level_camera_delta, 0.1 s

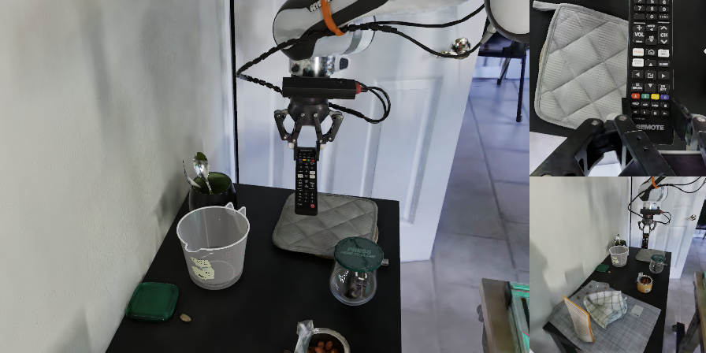R 85 605 960, -2 98 -20, -100 -2 1, 42. Camera 785, 0 57 82, 100 0 0

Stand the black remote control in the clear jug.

R465429462530500498460
